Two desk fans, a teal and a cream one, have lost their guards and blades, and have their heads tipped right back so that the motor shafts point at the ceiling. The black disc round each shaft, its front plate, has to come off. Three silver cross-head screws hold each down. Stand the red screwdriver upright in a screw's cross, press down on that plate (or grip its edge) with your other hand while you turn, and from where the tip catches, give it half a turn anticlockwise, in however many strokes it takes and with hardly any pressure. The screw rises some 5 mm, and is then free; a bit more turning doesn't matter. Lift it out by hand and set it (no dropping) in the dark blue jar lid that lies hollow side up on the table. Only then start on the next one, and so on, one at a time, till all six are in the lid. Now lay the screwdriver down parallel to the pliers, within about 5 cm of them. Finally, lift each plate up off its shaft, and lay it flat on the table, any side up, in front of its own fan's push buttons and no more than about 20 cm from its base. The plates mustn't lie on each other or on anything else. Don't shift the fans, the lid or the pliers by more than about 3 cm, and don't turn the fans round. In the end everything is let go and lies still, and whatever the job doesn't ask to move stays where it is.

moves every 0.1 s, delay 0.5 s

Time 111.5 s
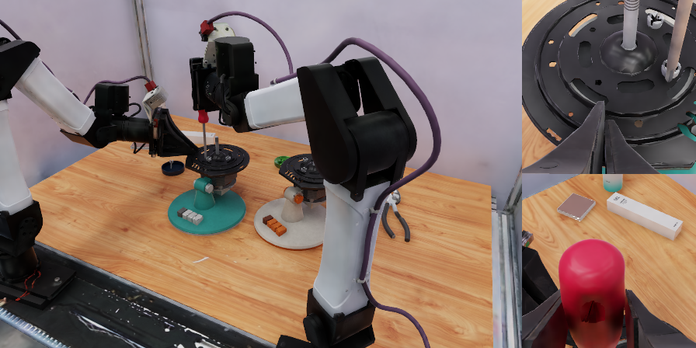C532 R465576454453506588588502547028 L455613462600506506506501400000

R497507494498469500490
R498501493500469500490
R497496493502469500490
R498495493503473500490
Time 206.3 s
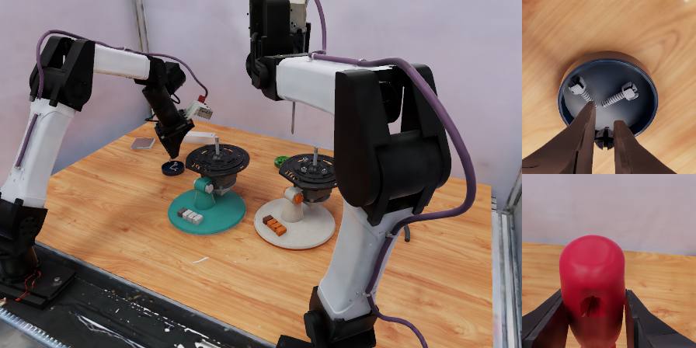C532 R515559452547504588588499453028 L436636499539591515536499407010

R514510487501525500490 L497505500
R509520489500517500490 L497496499
R505527491500511500490 L497488499
R502525493499506500490 L497473499
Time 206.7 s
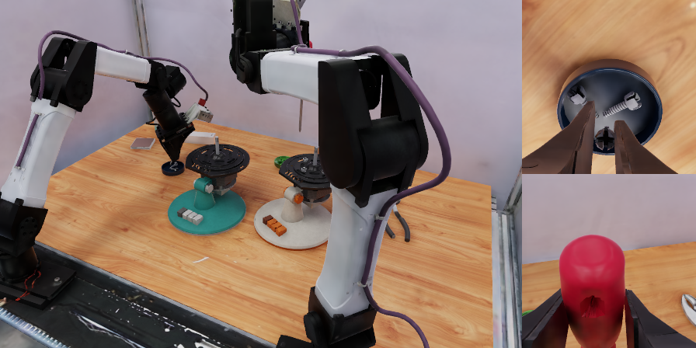C532 R519558452570503571572499430028 L436638499540591515536500407018

R500522494497504499490 L498458500
R499516495497503499490 L498458501
R498514496497502499490 L505460490500502496500
R498514497496501498490 L512465478499505492500
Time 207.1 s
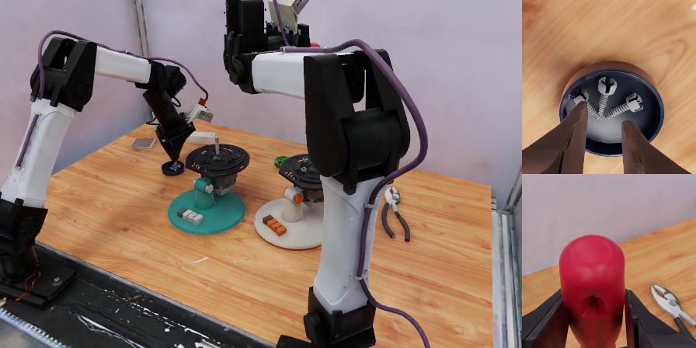C532 R522560450582502558557503418028 L436638499540591515536500407019

R498515497496501498490 L518464472499507489500
R498514497496501498490 L526455470501509485493
R499511498496501498490 L530450469503510482493
R500505499 L533454468502510482495
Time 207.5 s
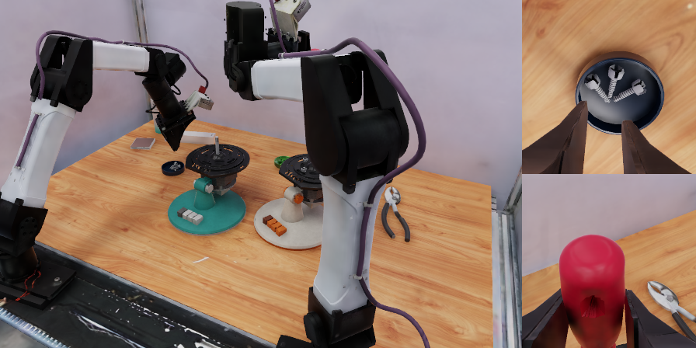C532 R523562449583502555555504417028 L437628500541590516536500407019

L534457468502511482500
L535458471502511481500
L533459472503510482500
L534457472503510481495
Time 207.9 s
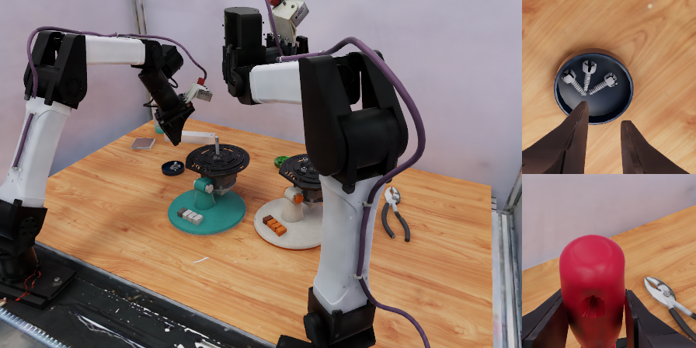C532 R522565449584502555555501416028 L441621495550586513532496405013

L535455471504510480495
L534455472503510480500
L535456470503510480500
L536457469502510479500
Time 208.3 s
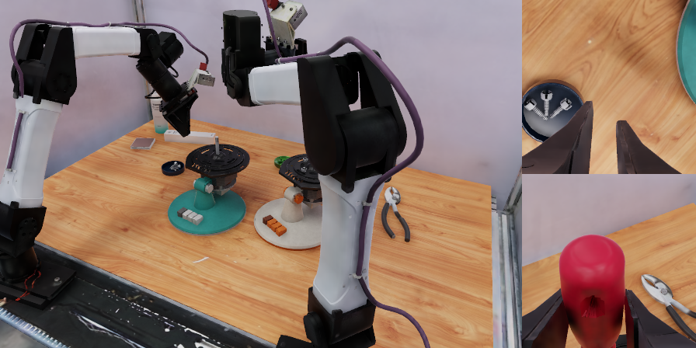C532 R522566449584502554554501416028 L449612487562578507523491403013

L534461470502509480500
L536463468502509479494
L538464468502509479494
L536467470502509480500
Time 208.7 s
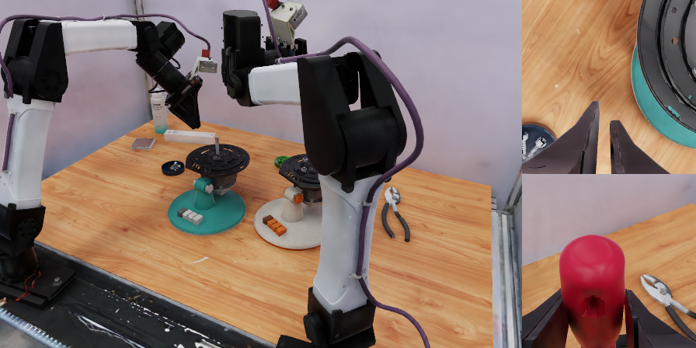C532 R522566449584502554554500416028 L457603481574567502512490401006

L538468469502509479500
L539471467503510478500
L535473469502509479500
L538473468503509478500
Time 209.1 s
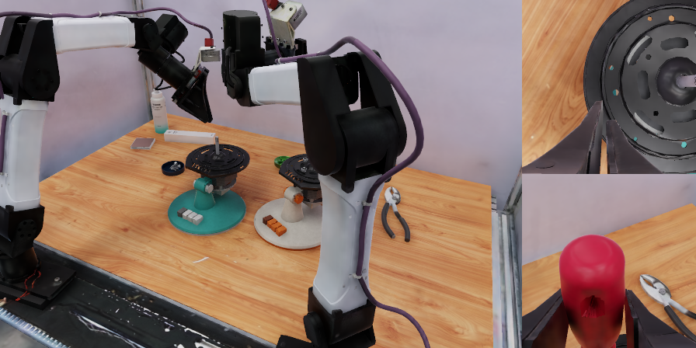C532 R522566449584502554554500416028 L465597473583556496502489401000

L539472468504509477500
L536474469504509478500
L537476467504509478500
L536478468504508479500
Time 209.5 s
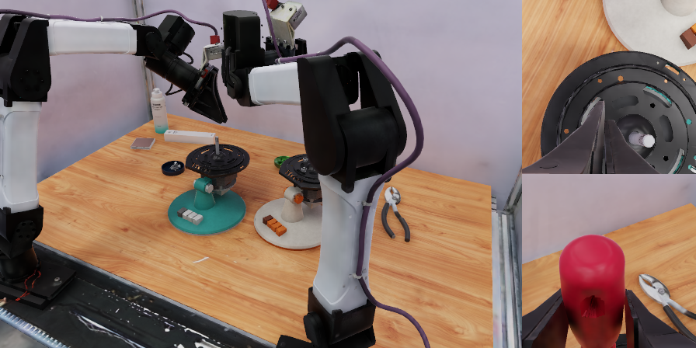C532 R522566449584503554554499416028 L475594464589543488492488401000

L532481469504507480500
L526484472504506483500
L520485477504504485500
L515488482504503488500
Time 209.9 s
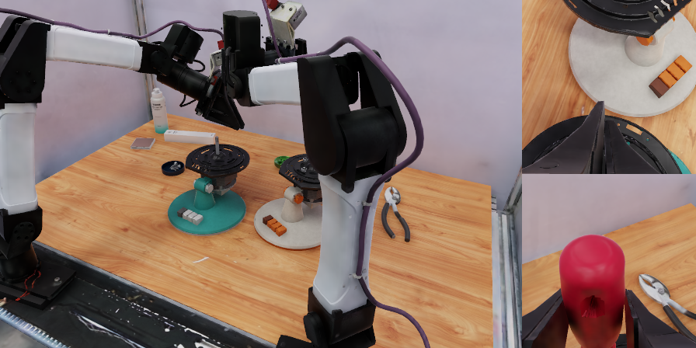C532 R522566449584503554554499416028 L485594456594530480483490402000

L511491484503502490500
L510493486503502492500
L508495488502501493500
L507497489501501494500
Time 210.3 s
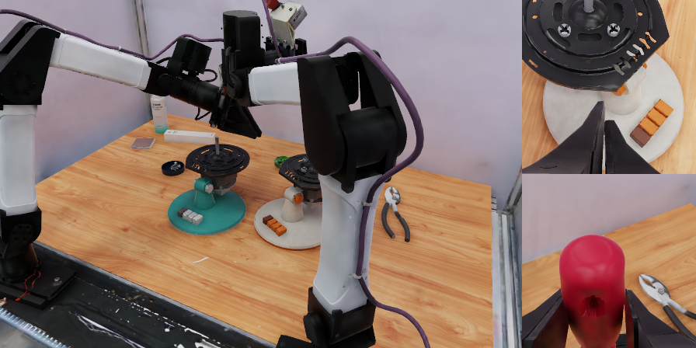C532 R522566449584503554554499416028 L494595448595518475476493403000

L506499489501500495500
L506502489500500496500
L506503490500500496500
L505502493500500497500
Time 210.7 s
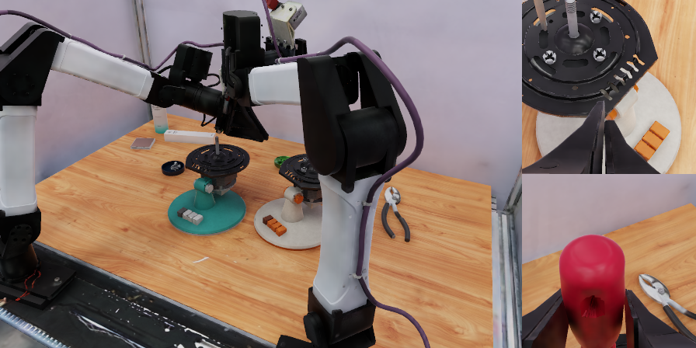C532 R522566449584503554554499416028 L496595444595513473473496404000

L503501496
L502502497
L502502497
L502502497
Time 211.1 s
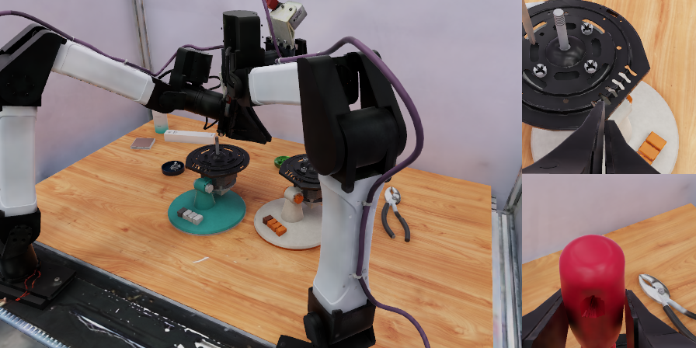C532 R522566449584503554554499416028 L498595442595510471472497404000

L501502497
L501501498
hold
hold
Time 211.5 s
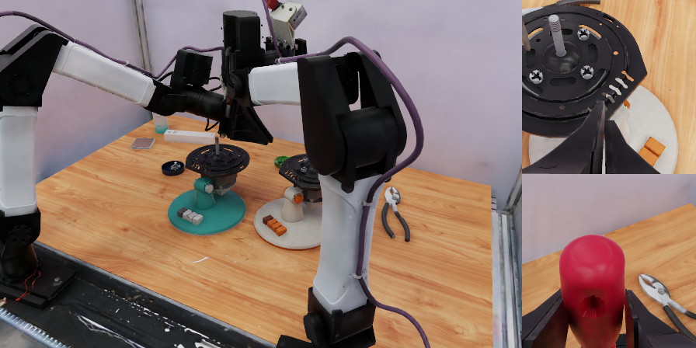C532 R522566449584503554554499416028 L498595442595509471471498404000

hold
hold
hold
hold
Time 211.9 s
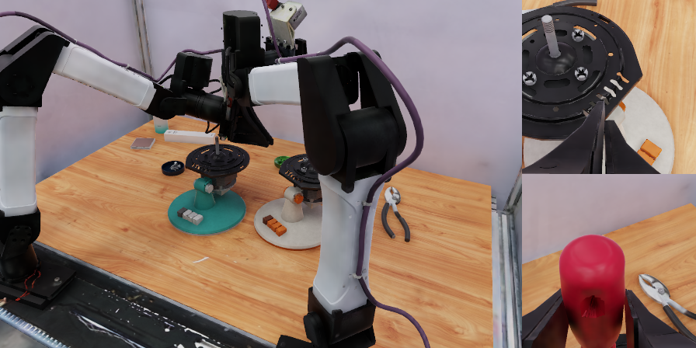C532 R522566449584503554554499416028 L499596441595509471471498404000

hold
R500503500501501501490 L505505512501505500500
R500507500501504501490 L510510525500511500500
R500509500500505500490 L513512530500514500500
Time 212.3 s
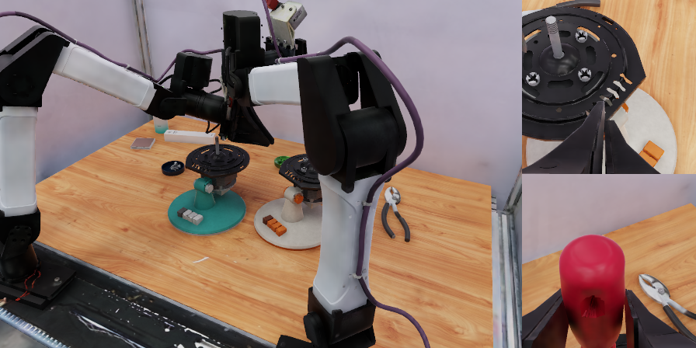C532 R522566449584503554554499416028 L499596441596508472472498404000

R500513500500506500490 L518516530500517500500
R499516501500507500490 L519516522500518500500
R499518502500507500490 L523512514501519499500
R499515501500506500490 L519515507500517500500
R499512501500504500490 L512518501499514501500
R499509500500503500490 L507517497498511501500
R498508500 L502515495498509500500
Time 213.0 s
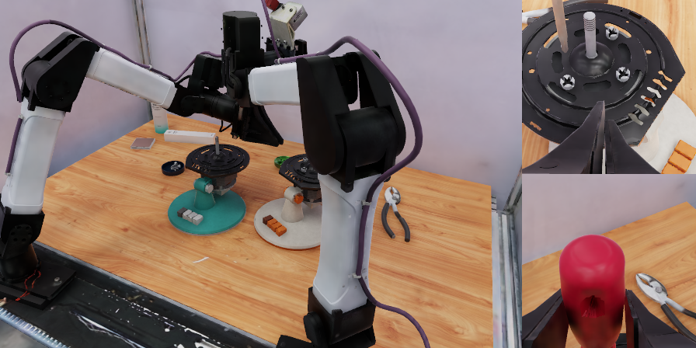C532 R523567448586502551551500414028 L507601451592509462462498408000

R498509501 L499512496499506500500
R498509501 L498509496499505499500
R498509501 L499505496500505499500
R498507501 L498507496500504499500
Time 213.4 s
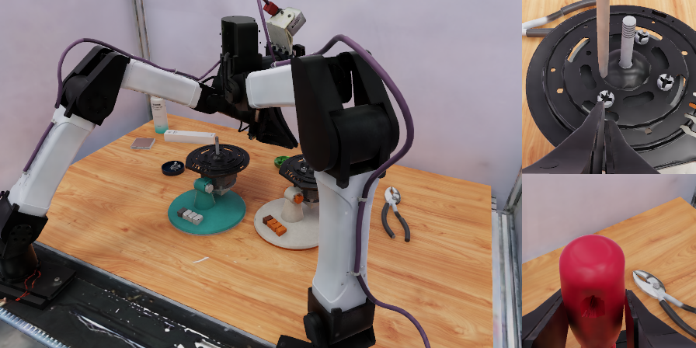C532 R523568449587502548548501413028 L514606455587509452452499412000

R498504500 L498510496500504499500
L498510496499504499500
L498512496499504499500
L498512496499504499500
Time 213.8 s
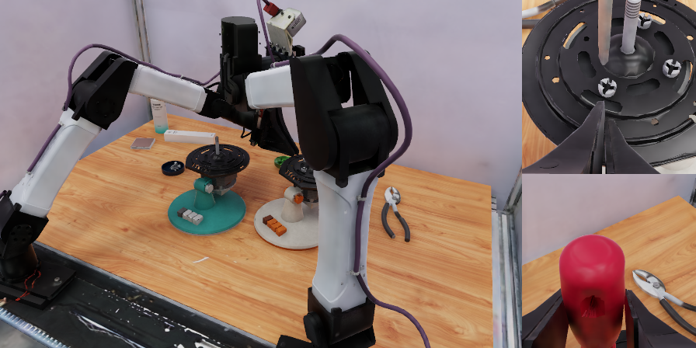C532 R523569449588502547547501412028 L514609455586510450450498413000

L498510496499504499500
L498507496499504499500
L498507496499504499500
L497507496499504500500
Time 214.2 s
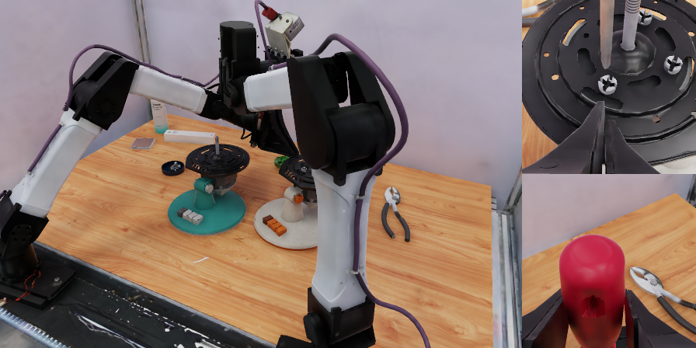C532 R522570449588502547547501412028 L514610455586510450450498413000

L497507496499504500500
L497507496498503500500
L498507497498502501500
L498507497497501502500
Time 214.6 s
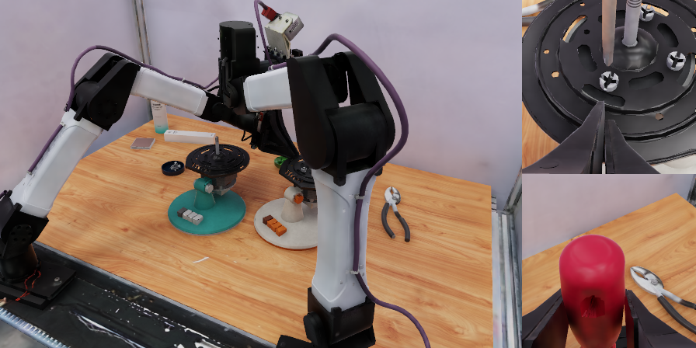C532 R522570449588502547547501412028 L514611455586509450450499413000

L498507498497501502500
L498507498497500503500
L498507499497500503500
L498507499498500503500
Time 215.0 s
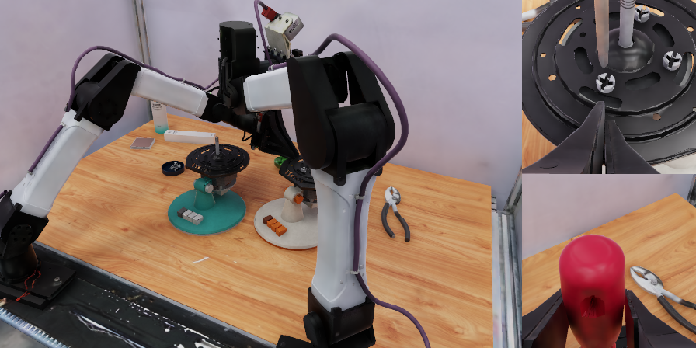C532 R522571449588502547547500412028 L514611455585508448448501415000

L498507499498500503500
L499506499498500503500
R500500500 L499503500499500501500
R500501501499500500490 L500501500500500500500
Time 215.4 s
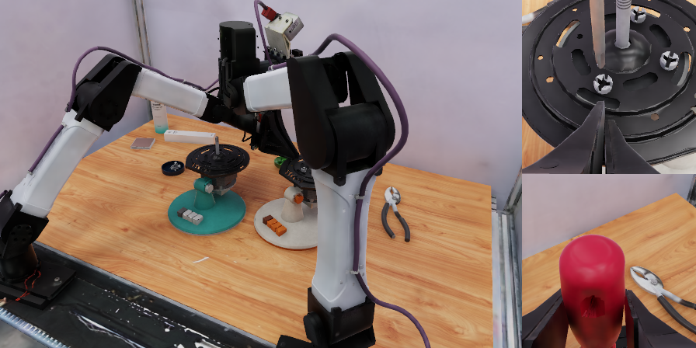C532 R522571449588502547547500412028 L514611455585507447447502415000

R499502501
R499503501
R498502502499500500490
R498502503
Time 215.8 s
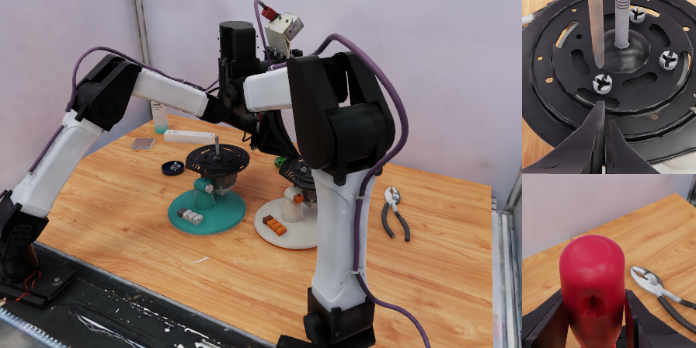C532 R522571449588502547547500412028 L514611454584507447446502416000

R498503503
R498503504499500500490
R498502503
R498501503
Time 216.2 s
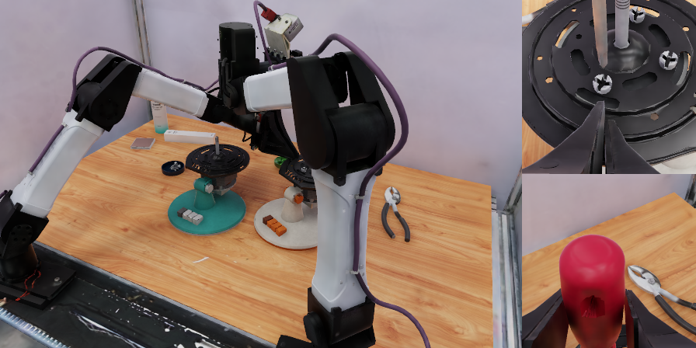C532 R522571449588503547547499412028 L514611454584507447446502416000

R498499503
R498499503
R498498503
R498498503
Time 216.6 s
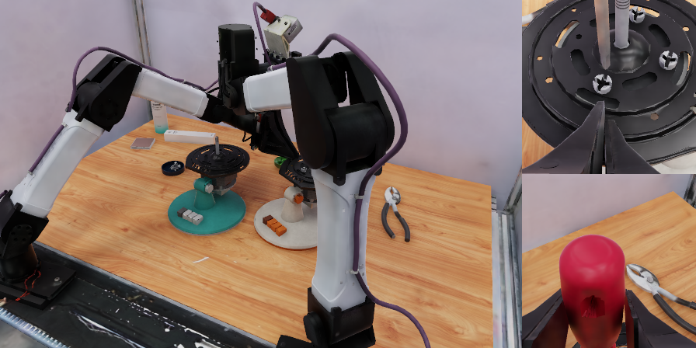C532 R522572449588503547547497412028 L514611454584507447446502416000

R499496502
R499495501
R500496500
R500498500
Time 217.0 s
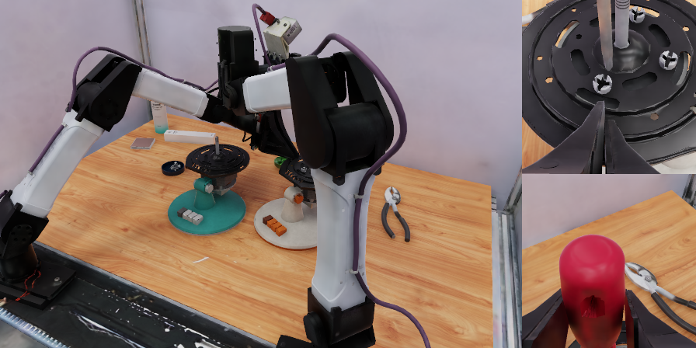C532 R522573449588503547547496412028 L514611454584507447446502416000

hold
hold
hold
R500500501
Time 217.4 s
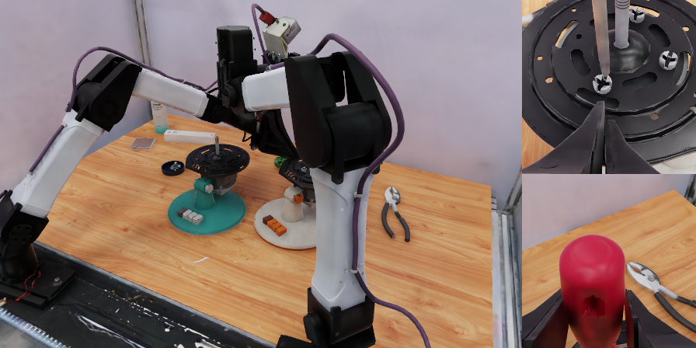C532 R522572450588503547547497412028 L514611454584507446446502416000

hold
R500501501
R500503502
R500504502
R500505502499500499490
R500505502
R500504502
R500505502
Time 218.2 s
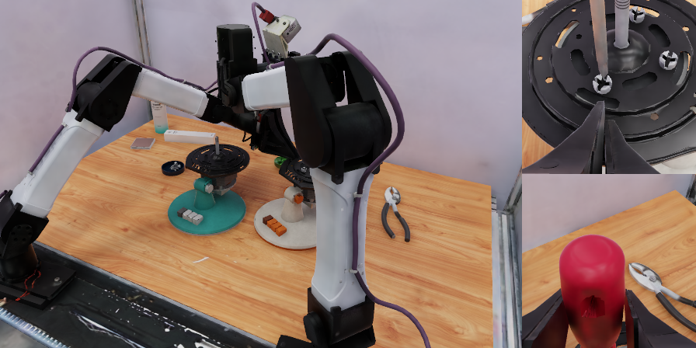C532 R522572450588503547547498412028 L514611454584507446446502416000

R500508502498500499490
R499510503
R500509502
R500508501
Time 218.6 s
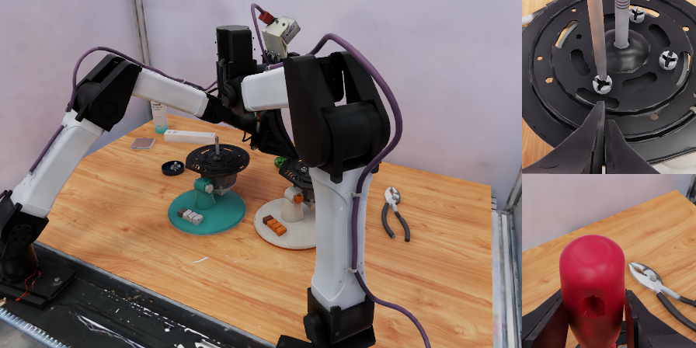C532 R521573450588503547547498412028 L514611454584507446446502416000

R500506501
R500506501
R500506501
R500506501
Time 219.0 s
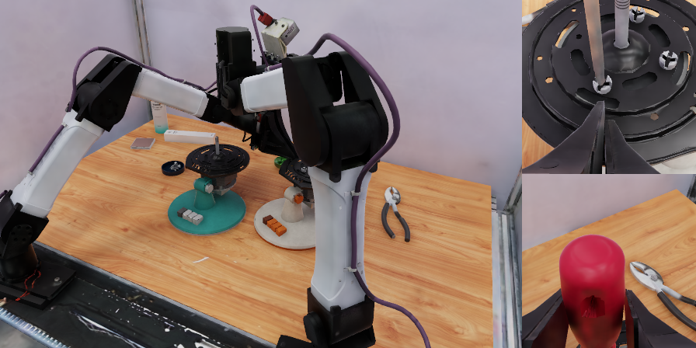C532 R521574451588503547547497412028 L514611454584507446446502416000

R500506501
R500506501
R500506501
R500505501
R500505501
R500505501
R500505501
R500505500
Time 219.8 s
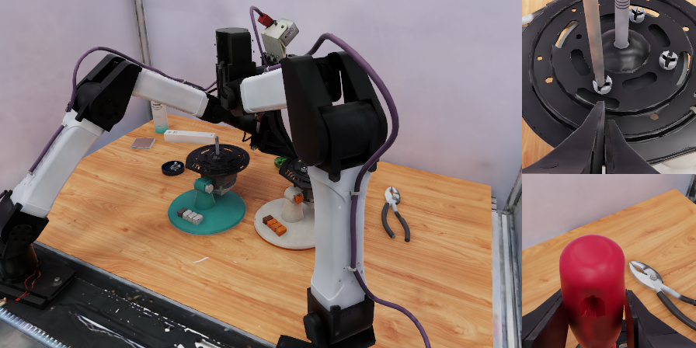C532 R521574451589503546546497412028 L514611454584507446446502416000

R500505500
R500505500
R499504499498499499490
R497503498497498498490
R497503498497498498490
R497503498497498498490
R499504499498499499490
R501505501
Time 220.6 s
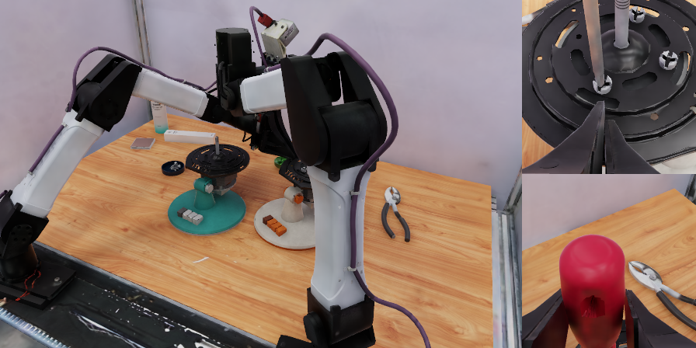C532 R521574451589503546546497411028 L514611454584507446446502416000

R500506501497497499490
R500508501496495499490
R500510501496489499490
R500512502495483499490
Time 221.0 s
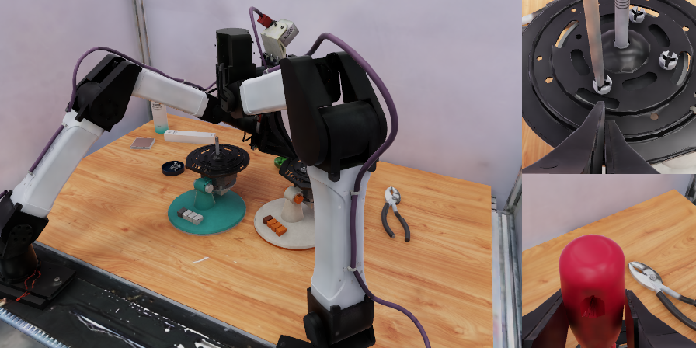C532 R521574451589502546546497411028 L514611454584507446446502416000

R499512502495476499490
R497512504494472499490
R496513505494469499490
R495513506493468499490
R494513506493468500490
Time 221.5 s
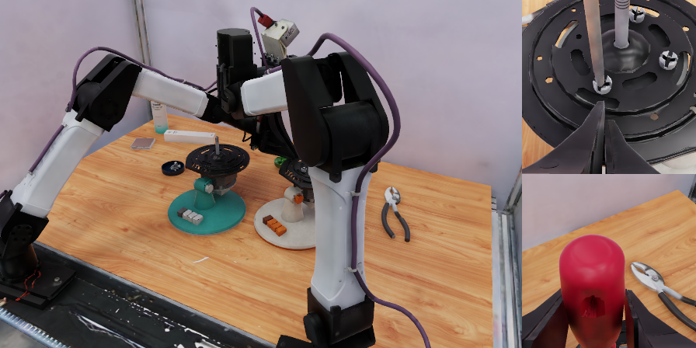C532 R521574450586503551551498414028 L514611454584507446446502416000

R494515505492467499490
R493515504492467500490
R492516502492466500490
R491516501492467500490
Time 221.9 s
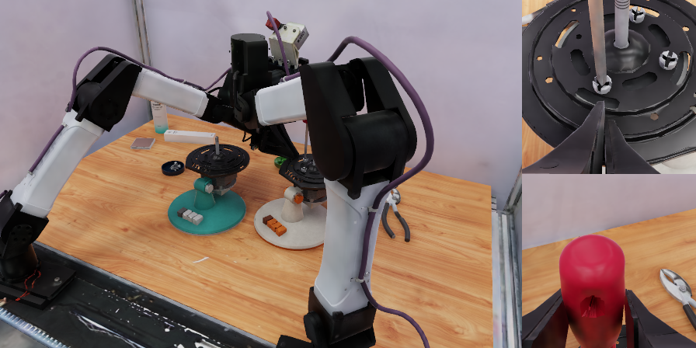C532 R522574450571503570571499429028 L514611454584507446446502416000

R490518500491466500490
R489518498491467499490
R489518497492466499490
R488518495492466499490
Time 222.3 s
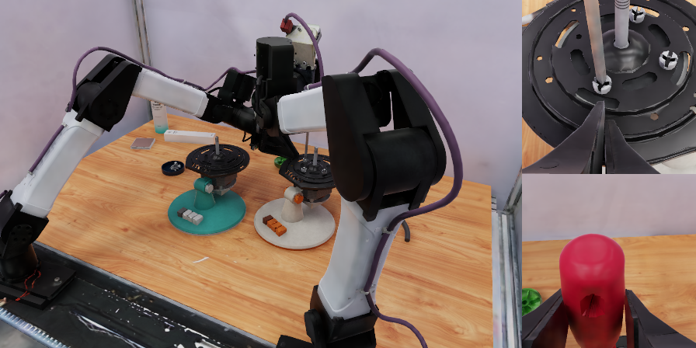C532 R523574451549503587587500451028 L514611454584507446446502416000

R488518494492466500490
R488517493492467500490
R488516492493467500490
R488515492494467500490
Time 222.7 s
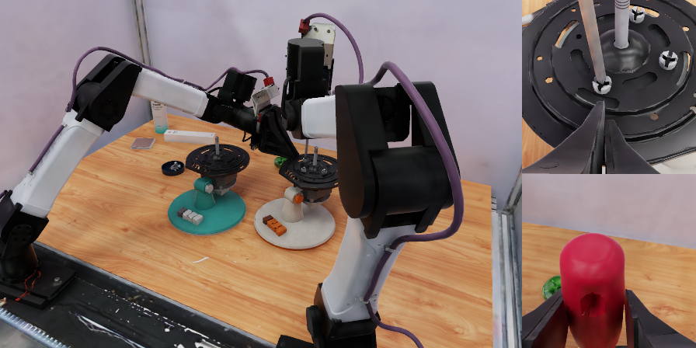C532 R523574452522504597597502478028 L514611454584507446446502416000

R489514493494467500490
R489512493494467500490
R490510493495467500490
R490510492495468500490
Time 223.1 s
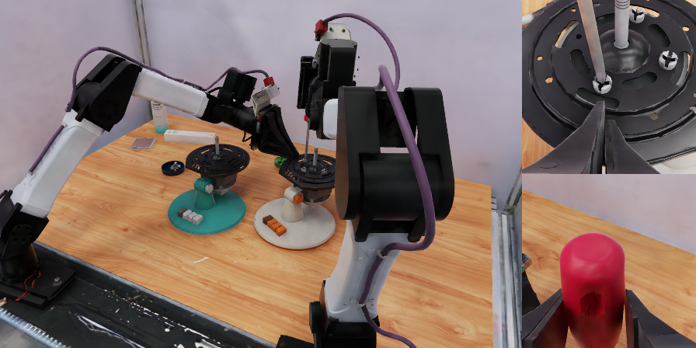C532 R523574452493504600600503507028 L514611454584507446446502416000

R491509491496468500490
R492505491497468500490
R493504490498468499490
R493501490500468499490
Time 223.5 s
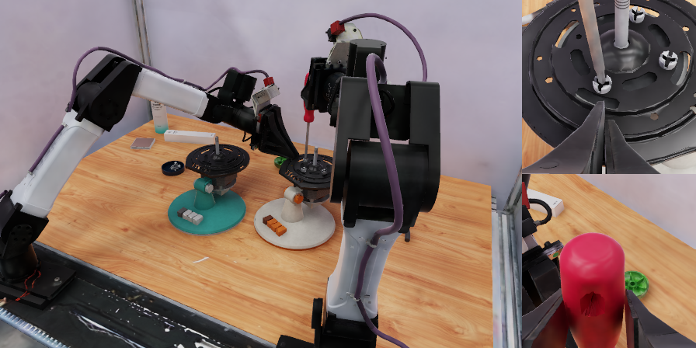C532 R523574452464503593593504535028 L514611454584507446446502416000

R494498489501468498490
R495496490502472498490
R496495490502477498490
R498492491503489498490
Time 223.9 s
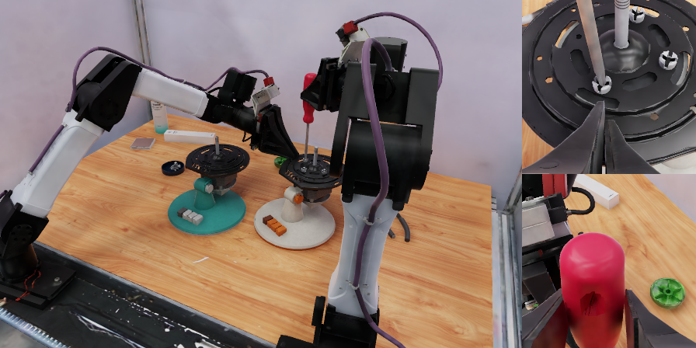C532 R523575453440503580580505560028 L514611454584507446446502416000

R499489492504499498490
R501484494506506498490
R501479494507511497490
R501475495507511497490
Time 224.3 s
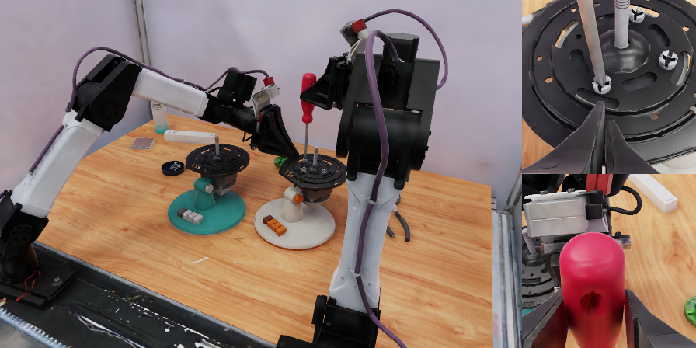C532 R522575452421503561561505579028 L514611454584507446446502416000

R502472497506510498490
R503469497505508498490
R502466496504507498490
R502462495504507498490
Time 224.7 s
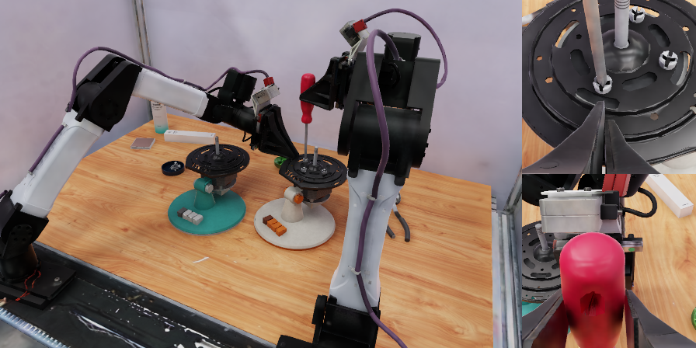C532 R521575451420502560560502580028 L514611454584507446446502416000

R501457495503506498490
R499453494504504498490
R498449493505503498490
R497452491507501498490
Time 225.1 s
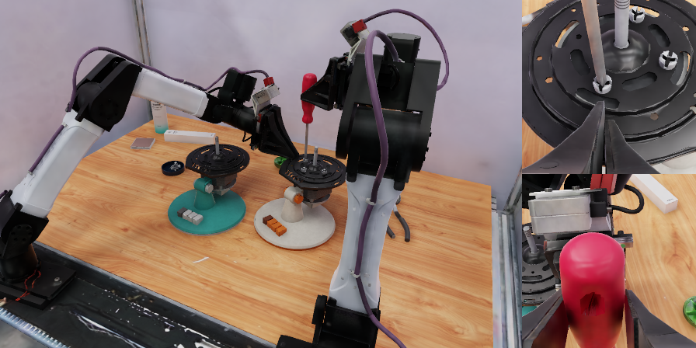C532 R522575452425503565566505575028 L514611454584507446446502416000

R497456492508501497490
R497460492509501497490
R497460493510501496490
R498460493511501496490
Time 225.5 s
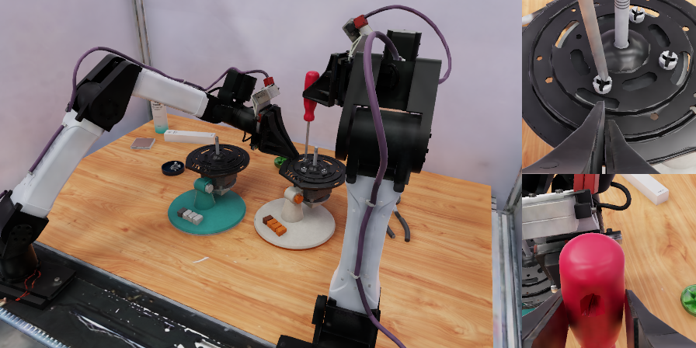C532 R523573453427506569569510572028 L514611454584507446446502416000

R498460494512501496490
R498462494512501496490
R498472495509501496490
R499486499505501498490
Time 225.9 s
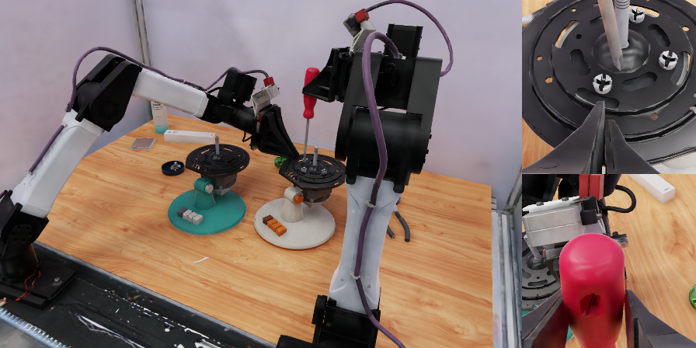C532 R523572452427507568569513572028 L514611454584507446446502416000

R501499503
R501508504
R501509504
R501509504
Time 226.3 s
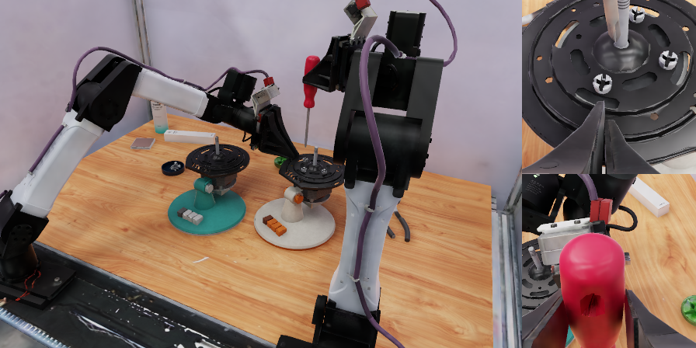C532 R522562450428503569569504572028 L514611454584507446446502416000

R501509503
R501509503
R501508503
R501508502
